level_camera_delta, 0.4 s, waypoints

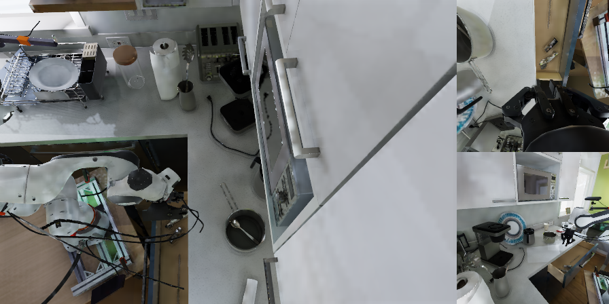R -212 1169 378, 14 98 12, -99 14 -1, 30. Camera 1315, 1 89 46, 100 -1 0

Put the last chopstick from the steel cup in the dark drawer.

R502451574536495506501
